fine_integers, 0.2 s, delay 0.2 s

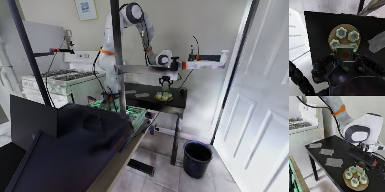R 444 -286 102, 1 -4 -100, -9 100 -4, 58. Camera -618 -512 446, 85 37 -38, 40 -92 0
44449,-28574,10220,-1400,31338,-628,5754

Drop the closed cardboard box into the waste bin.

41139,-42536,11045,1090,31398,13,1733
